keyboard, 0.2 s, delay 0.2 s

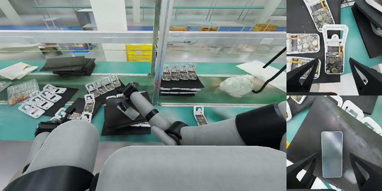R -114 565 449, -33 92 23, 64 3 76, 89. L -447 630 336, 17 85 50, 96 -4 -27, 88. Base. Camera 702, 0 72 70, 100 0 0

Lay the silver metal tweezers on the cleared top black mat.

R> r5 L> z2
